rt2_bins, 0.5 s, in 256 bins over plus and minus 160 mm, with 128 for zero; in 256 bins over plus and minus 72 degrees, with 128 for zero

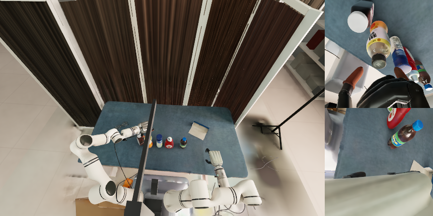R 316 -379 165, 35 49 -80, 91 2 40, 52, tips -4 96 122, -14 138 139, -22 88 97, -31 92 71, -55 89 70. L 451 96 229, -24 -24 -94, 71 -71 0, 59, tips 25 83 129, 42 136 145, 43 80 90, 57 86 78, 70 89 63. Camera -99 -56 1264, 62 3 -78, 6 -100 0

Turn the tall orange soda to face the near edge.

0 128 128 128 128 128 128 110 128 128 128 128 128 128 128 128 128 128 128 128 128 128 128 128 129 115 128 128 128 108 128 128 128 128 128 128 128 128 128 128 128 128 128 128 128
